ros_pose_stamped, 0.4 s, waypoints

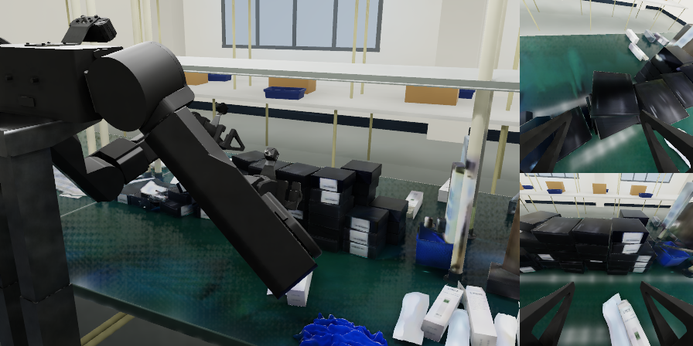R 442 -240 210, 93 -2 -38, -1 -100 3, 99. L 631 34 256, 72 -41 -57, -38 -91 17, 99. Camera -549 -744 627, 83 47 -31, 50 -87 0
right_pose: {position: {x: 0.4418, y: -0.2401, z: 0.2095}, orientation: {x: 0.829, y: 0.007, z: 0.558, w: 0.016}}
right_gripper: {position: 0.0992}
left_pose: {position: {x: 0.6310, y: 0.0339, z: 0.2561}, orientation: {x: 0.875, y: -0.136, z: 0.435, w: 0.164}}
left_gripper: {position: 0.0986}

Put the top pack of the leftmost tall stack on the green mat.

right_pose: {position: {x: 0.4419, y: -0.2407, z: 0.2091}, orientation: {x: 0.828, y: 0.007, z: 0.561, w: 0.015}}
left_pose: {position: {x: 0.6263, y: 0.0260, z: 0.2550}, orientation: {x: 0.872, y: -0.145, z: 0.439, w: 0.160}}
left_gripper: {position: 0.1000}
